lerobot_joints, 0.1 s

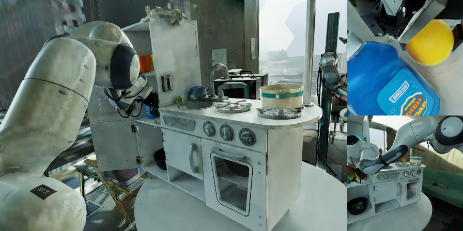R joints 12 36 24 -80 -64 131 130, 764 338 -52, 67 -19 -72, -70 -48 -53, 63. Camera -65 -387 204, 75 61 -24, 60 -79 -10
{"j1.pos": 12.4, "j2.pos": 36.4, "j3.pos": 24.1, "j4.pos": -80.1, "j5.pos": -64.2, "j6.pos": 131.0, "j7.pos": 130.0, "grip.pos": 69}

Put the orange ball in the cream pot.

{"j1.pos": 12.4, "j2.pos": 27.9, "j3.pos": 26.3, "j4.pos": -88.2, "j5.pos": -61.6, "j6.pos": 128.8, "j7.pos": 131.7, "grip.pos": 24}
